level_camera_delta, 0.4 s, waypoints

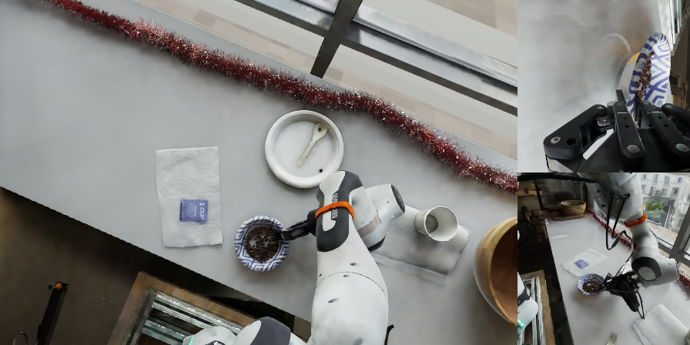R 71 1042 -87, -72 63 -29, -58 -78 -22, 12. Camera 1065, 1 100 8, 100 -1 0

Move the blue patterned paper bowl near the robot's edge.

R499499502501501500501
